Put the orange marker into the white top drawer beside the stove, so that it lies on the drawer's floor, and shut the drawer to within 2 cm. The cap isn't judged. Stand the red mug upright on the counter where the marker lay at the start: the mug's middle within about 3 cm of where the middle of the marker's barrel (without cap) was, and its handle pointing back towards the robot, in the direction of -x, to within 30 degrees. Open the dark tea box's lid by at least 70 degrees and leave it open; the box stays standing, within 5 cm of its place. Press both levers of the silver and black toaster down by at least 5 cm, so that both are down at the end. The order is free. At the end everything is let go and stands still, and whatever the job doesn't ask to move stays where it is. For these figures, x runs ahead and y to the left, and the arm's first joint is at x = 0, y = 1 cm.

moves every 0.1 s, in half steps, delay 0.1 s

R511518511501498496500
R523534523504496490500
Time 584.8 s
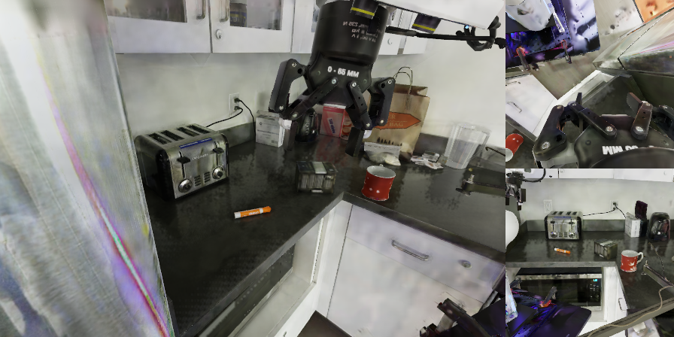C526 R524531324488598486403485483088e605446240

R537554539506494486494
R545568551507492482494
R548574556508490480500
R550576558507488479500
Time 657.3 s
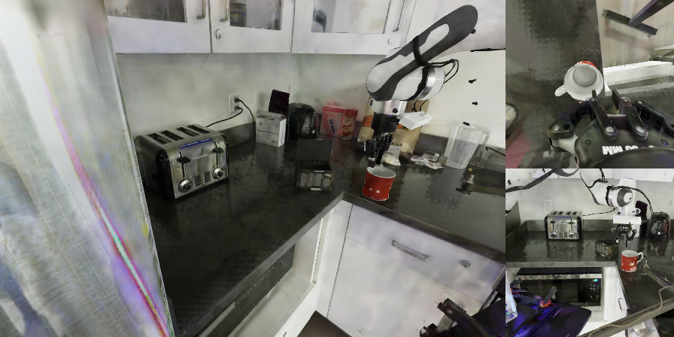C526 R605585437500600498422499437036e612472328

R510546484
R506548489506500500500
R503544492507500499500
R503532494507498499500
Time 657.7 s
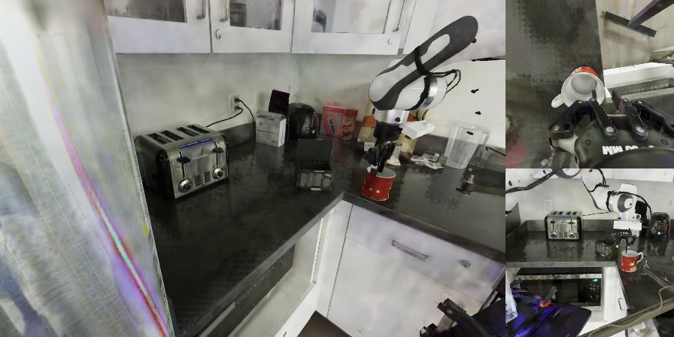C526 R606593434499600497422497438036e613473329

R501526496507498499500
R503522497506498497500
R503522497506498497500
R503524497507498496500
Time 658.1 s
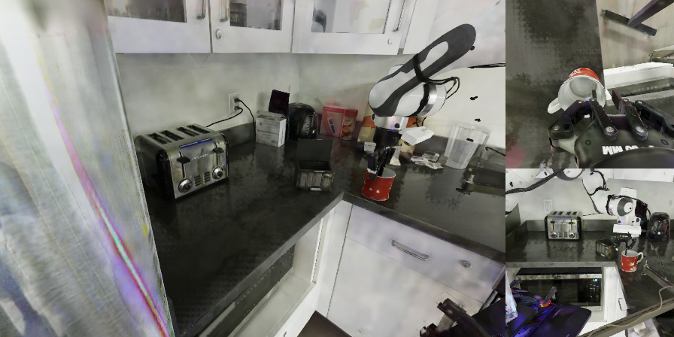C526 R606596434498600497422497438036e614475330

R503524500507498496500
R501522499507498496500
R501516499507498496500
R503510500507498496500
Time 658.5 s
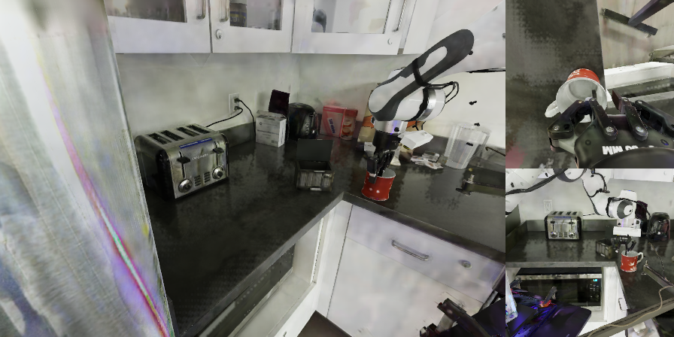C526 R606598434498600497422497438036e614476331

R503506500506498494500
R504504499506498494500
R503504500506498494500
R503504500506498494500
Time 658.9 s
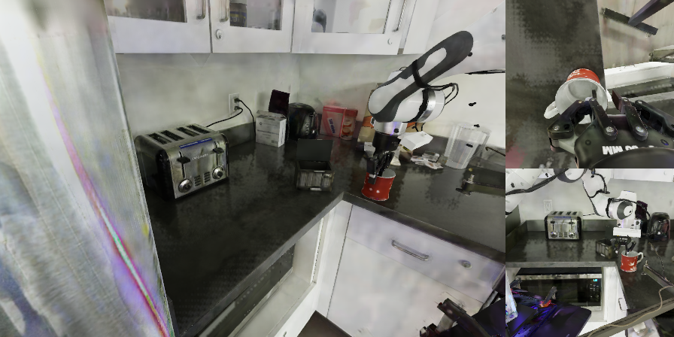C526 R606599434498600498422497438036e614476331

R503504497504498496500
R500502494
R500498494
R501496496
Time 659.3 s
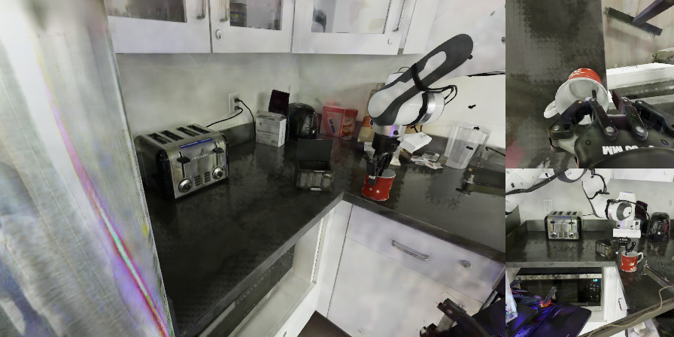C526 R606600434499600499423499436036e614476331

R501492496
R503492497
R501492496
R500496497
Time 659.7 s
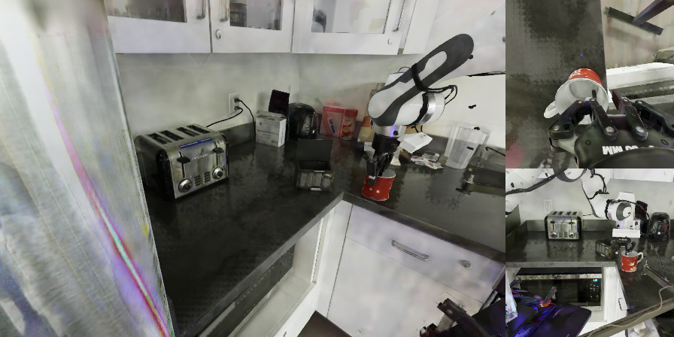C526 R607600434500600500422500437036e614475331

hold
hold
hold
hold
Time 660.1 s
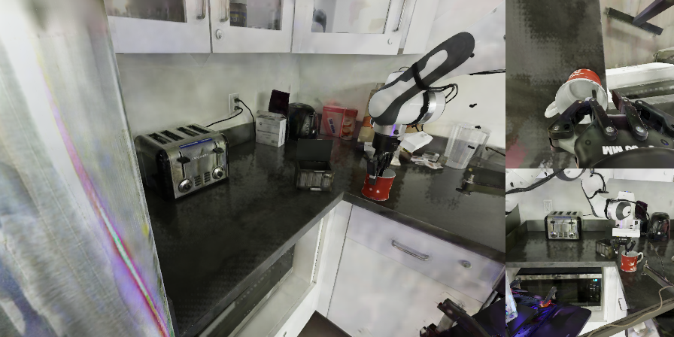C526 R607599434500600500422500437036e614475330

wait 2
R500500500500500500464
R501500501500500500464
R500500500500500500467
R500500500500500500477
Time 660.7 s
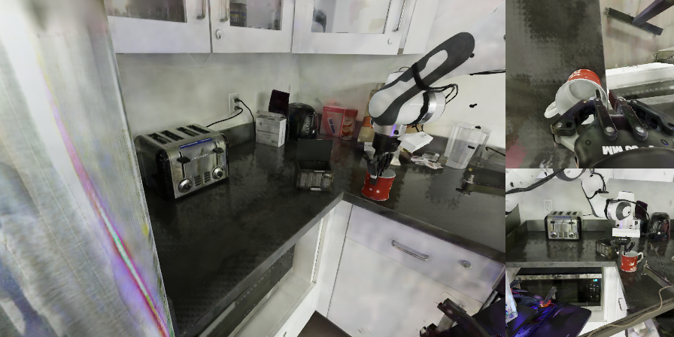C526 R607599434500600500422500437013e614475330

R499500501500500500487
R500504497499500501494
R499508496499500501494
R499508496499500501494
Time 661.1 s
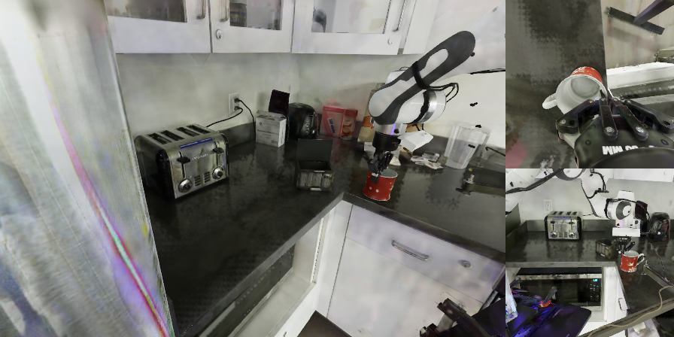C526 R607598434501600500422501437006e614474330

R499508496
R497508497
R499508496
R499508496
R499484496499502501494
R499460496499506501494
R491434494500520500494
R484408490499534499494
R459414476500544497495
R436426468500548494495
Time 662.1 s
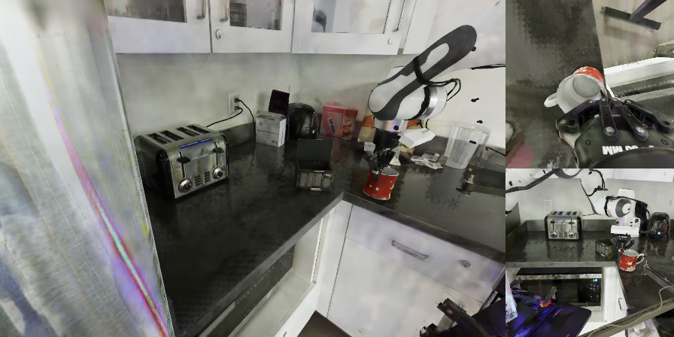C526 R605594433500600500415500447005e612472329

R440442469501536496495
R435454463501536493495
R432460463503540494495
R446462472504534496495
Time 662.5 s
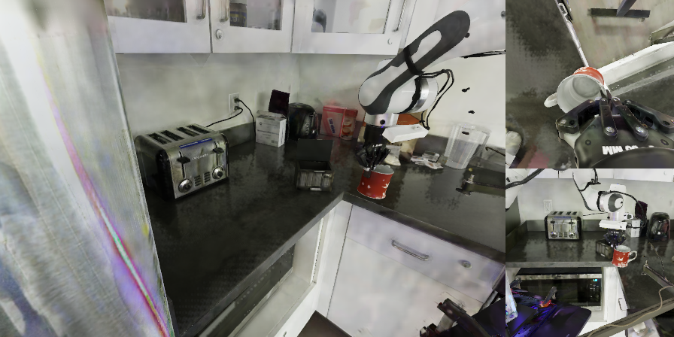C526 R596591429502600498407501462005e607468326

R439462473506536494495
R433462473507540496495
R443462480507534496495
R435462478508536497495
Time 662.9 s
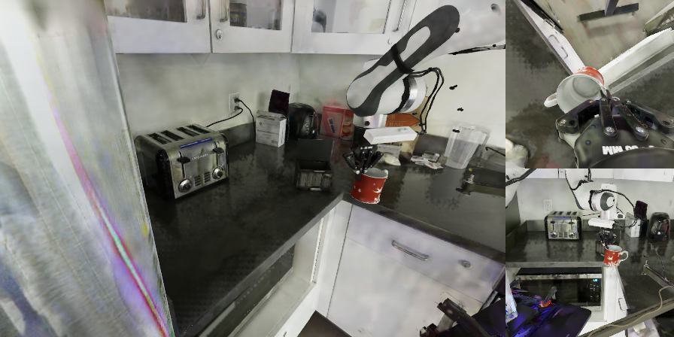C526 R585591422504600496402503482005e601464324

R429462478510540496495
R442462482508534497495
R433464482508536497495
R426464483508540497495
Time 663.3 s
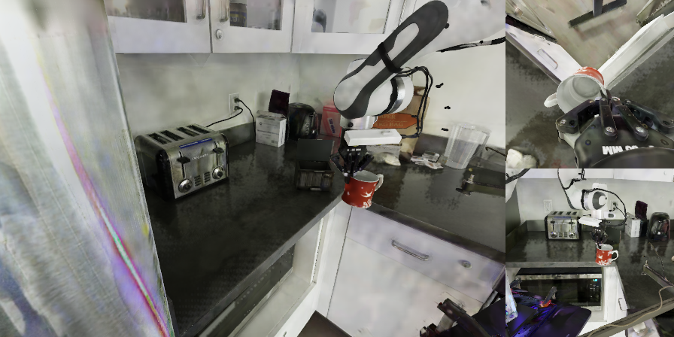C526 R576591418506600495400505497005e597462322

R441464489508534497495
R431464490508536497495
R424464492508540497495
R436466496507534499495
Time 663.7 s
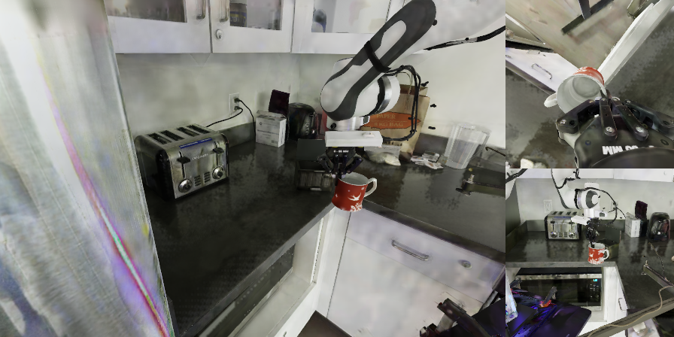C526 R565591414507600495402508518005e592461321

R428466496507536499495
R421466497504540499495
R436466502504534499495
R426464506504536499495
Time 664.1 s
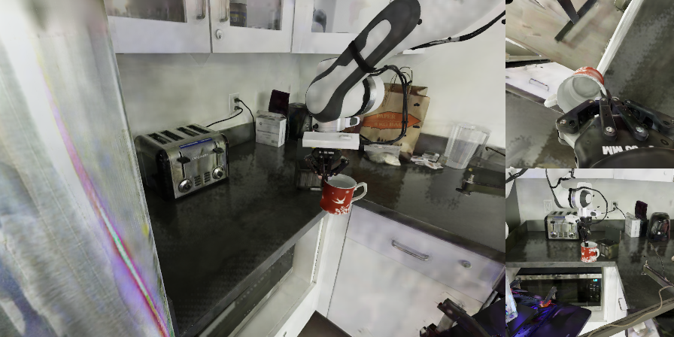C526 R555591412507600495406509533005e588461321

R419464510501540499495
R434464516501534499495
R422468519501536499495
R414472524500540500495
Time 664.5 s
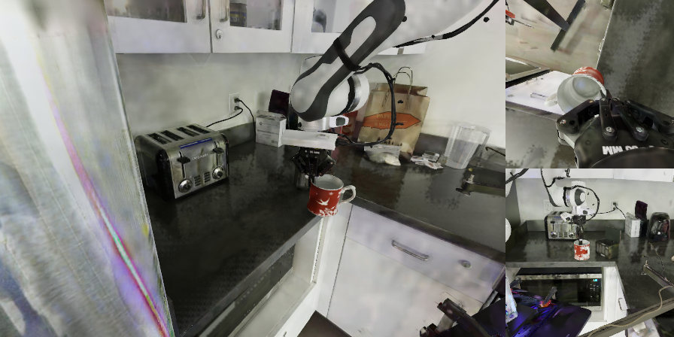C526 R544589410508600495414509551005e583462321

R427478526500534500495
R417480530499536501495
R411480533499540501495
R422480533499534501495
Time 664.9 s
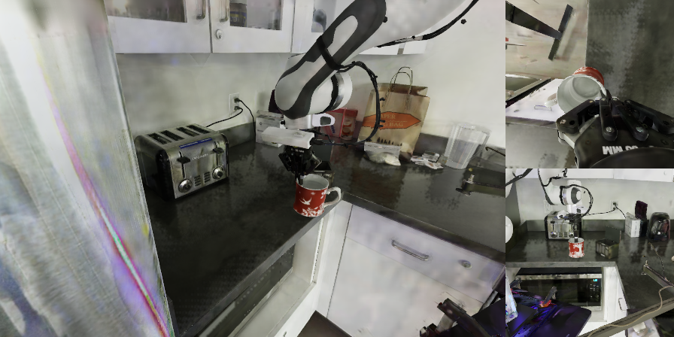C526 R535589410507600495424509564005e579464322

R414480536500536500495
R407480537500540500495
R418478534499534501495
R411478536499536501495
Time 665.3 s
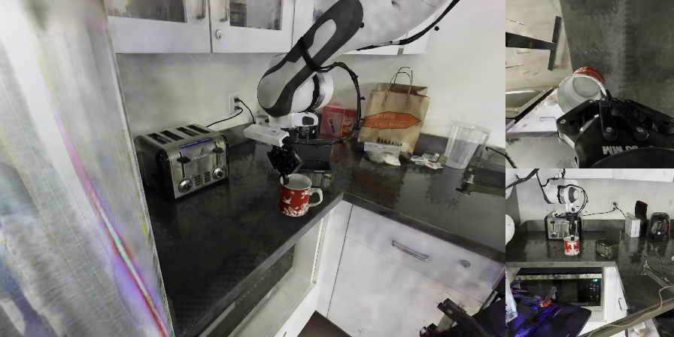C526 R523589412506600494438509578005e573468324

R404478537499540501495
R420480536499534501495
R411480536499536501495
R405482536499540501495
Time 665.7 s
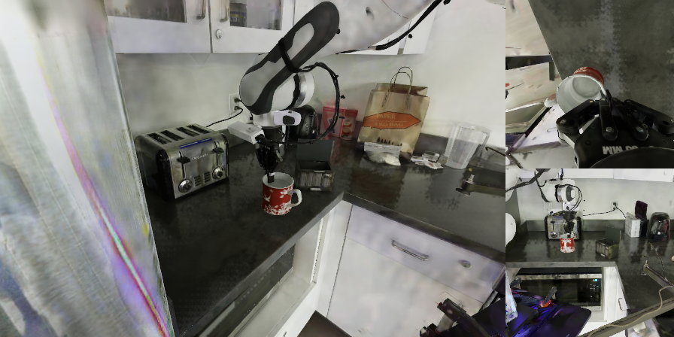C526 R513589414505600493453509588005e568473327

R418480534499534501495
R429498531499536501495
R445514527499536501495
R459516524497532503495
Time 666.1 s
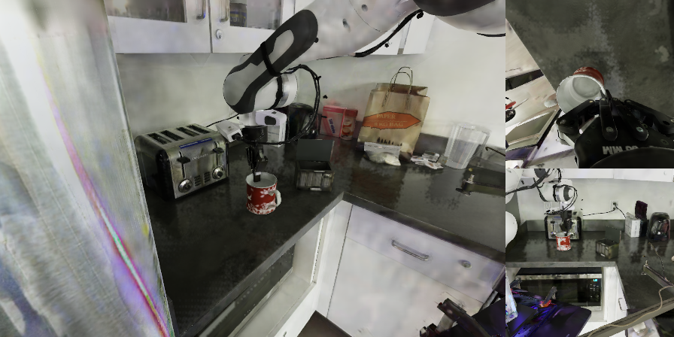C526 R504590416504600492467509594005e563478329

R470518521497524503495
R477514520499518504495
R480506520500512503495
R480502520501510504495
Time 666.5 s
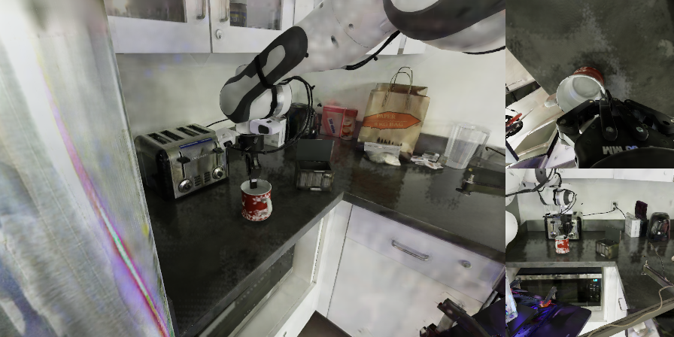C526 R502596416504599490478510597005e561483331

R476492521503508506495
R476492521503506506495
R476492521503504506495
R476496521503502506495
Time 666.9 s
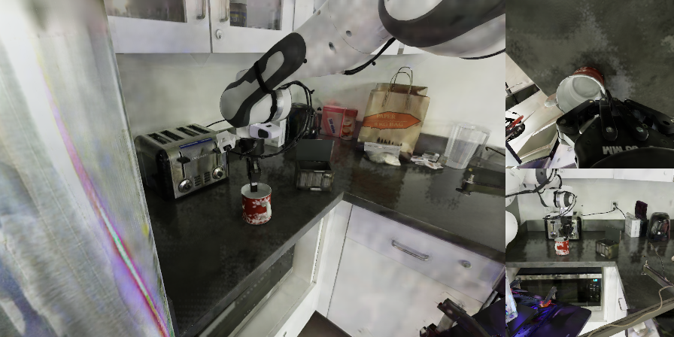C526 R503599416504599490481511598005e561484331

R476500521503502506495
R476500521503502506495
R476498521503502506495
R477498520503502506495
R477498520503502506495
R477498520503502506495
R477498520503502506495
R480498517
